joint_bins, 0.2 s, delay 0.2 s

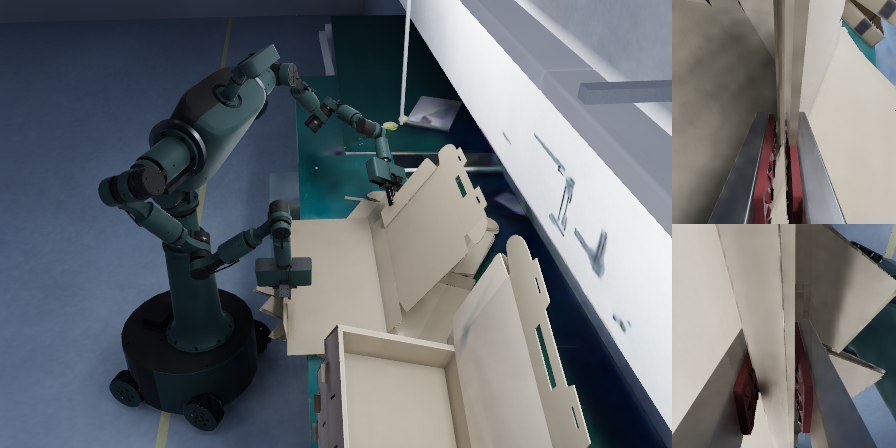R joints 148 -117 72 96 -3 -127 -85, 296 -198 64, -9 22 -97, -93 -37 0, 11. L joints -131 -48 123 -114 -70 38 0, 481 263 144, 41 -77 -48, -57 -63 53, 4. Camera 910 -1477 1277, -28 78 -56, 94 34 0

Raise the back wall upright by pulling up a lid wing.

120 124 124 133 121 129 138 0 122 123 129 135 117 132 156 0
